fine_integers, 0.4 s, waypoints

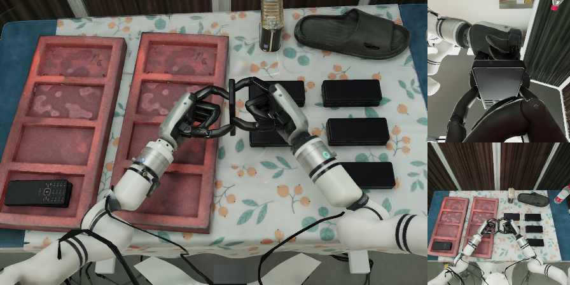R 412 -5 186, -1 85 53, 100 1 0, 54, tips -37 87 124, -51 132 138, -41 82 79, -53 83 61, -69 81 50. L 413 6 159, 1 -86 51, 100 1 0, 53, tips 35 86 122, 58 130 138, 53 77 89, 60 78 64, 75 77 52. Camera 1 -3 890, 43 5 -90, 2 -100 -4
41245,-524,18564,-7882,-7945,-14171,5388,-3655,8742,12364,-5095,13216,13774,-4138,8174,7872,-5252,8291,6093,-6858,8071,4954,41304,589,15852,8058,8112,-14079,5338,3461,8616,12172,5752,12975,13767,5295,7720,8920,5966,7787,6428,7467,7682,5187

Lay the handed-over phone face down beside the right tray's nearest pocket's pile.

41054,-1127,18364,-8187,-8263,-14035,3779,-3655,8742,12364,-5095,13216,13774,-4137,8175,7869,-5251,8291,6093,-6859,8070,4956,41091,1386,15852,8455,8459,-13936,7544,3578,8391,12400,5733,13821,13821,5294,7720,8919,5966,7787,6427,7464,7682,5183
